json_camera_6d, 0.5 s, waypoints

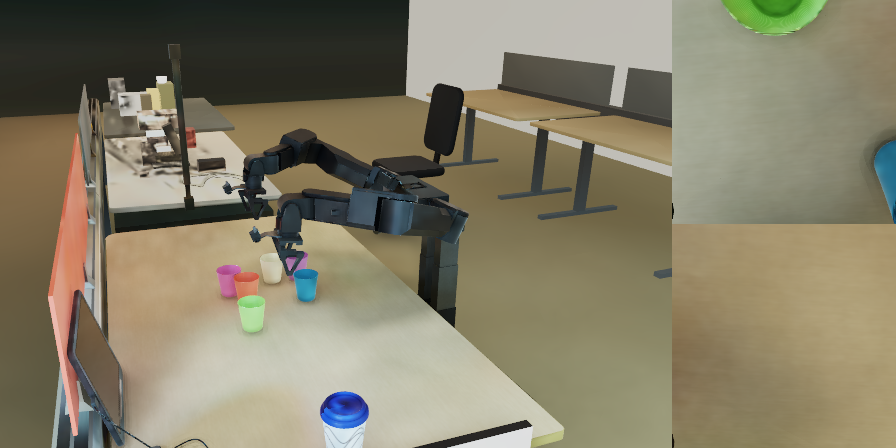R -290 -41 2119, -7 95 30, -41 -31 86, 99. L -139 113 1711, -8 94 33, -25 -34 91, 99. Base. Camera 878, 0 -94 -34
{"right": {"position": [-0.290, -0.041, 2.119], "rotation": [-0.910, 0.061, -0.411, -0.408, -0.307, 0.860], "gripper": 0.099}, "left": {"position": [-0.139, 0.113, 1.711], "rotation": [-0.964, 0.013, -0.266, -0.255, -0.336, 0.907], "gripper": 0.099}, "base": [0.000, 0.000, 0.000]}

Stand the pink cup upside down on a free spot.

{"right": {"position": [-0.293, -0.056, 2.121], "rotation": [-0.851, -0.057, -0.523, -0.491, -0.270, 0.828], "gripper": 0.099}, "left": {"position": [-0.186, 0.110, 1.757], "rotation": [-0.987, -0.124, -0.098, -0.047, -0.366, 0.929], "gripper": 0.099}, "base": [0.000, 0.000, -0.003]}
